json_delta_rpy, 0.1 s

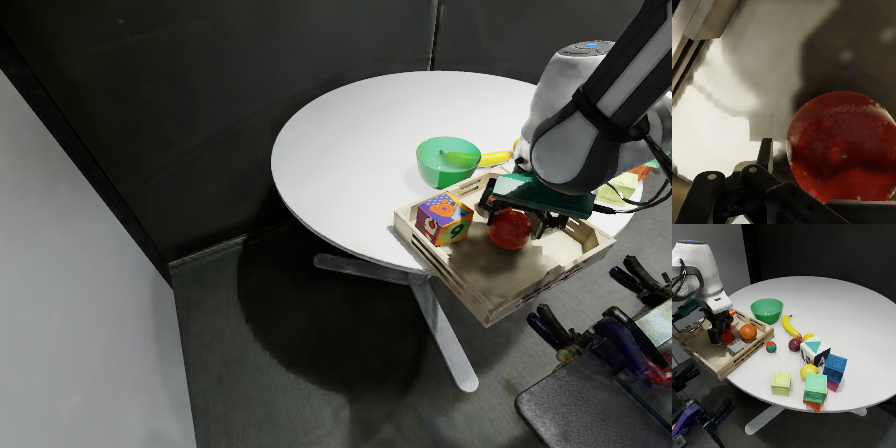R 430 53 36, 1 -1 -100, 81 59 0, 88. Camera 145 538 554, 66 -25 -71, -42 -90 -8

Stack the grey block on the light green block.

{"arm": {"grip": 1.00}}
